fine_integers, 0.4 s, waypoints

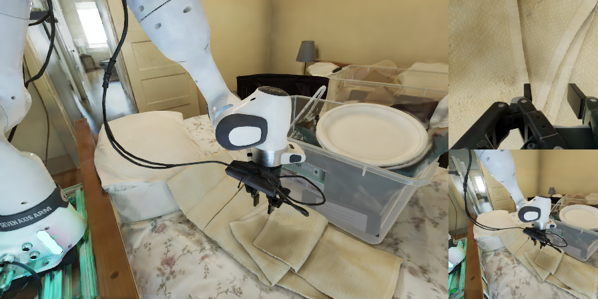R 524 -202 77, -1 0 -100, -30 95 0, 45. Camera 187 -546 560, 45 73 -52, 84 -54 -4
52440,-20177,7709,4723,-30973,-17,4470

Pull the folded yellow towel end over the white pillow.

52725,-20260,6311,4733,-31011,-20,4494
